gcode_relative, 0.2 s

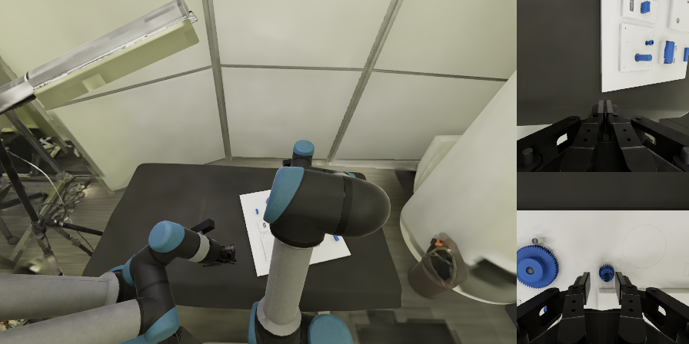R 572 -240 54, 0 0 -100, 22 -98 0, 30. L 232 18 153, 12 -52 -85, 19 -83 53, 1. Camera -89 -55 959, 66 -2 -75, -1 -100 2

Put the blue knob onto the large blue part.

T1 G91 G1 X-0.1 Y0.3 Z0.0 A0.0 B0.0 C0.0 S30.4
T2 G91 G1 X0.0 Y0.0 Z0.0 A0.0 B0.0 C0.0 S0.0
